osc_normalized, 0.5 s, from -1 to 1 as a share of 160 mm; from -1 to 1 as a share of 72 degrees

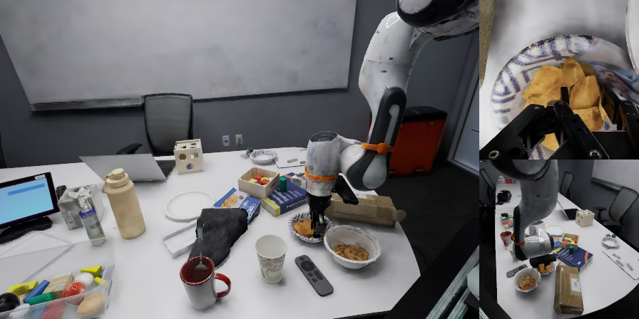R 438 32 27, 3 -2 -100, -78 62 -3, 40. Camera 13 590 615, 76 -49 -42, -57 -82 -7

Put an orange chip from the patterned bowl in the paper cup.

[-0.022, -0.032, 0.059, 0.004, 0.001, 0.001, 0.31]
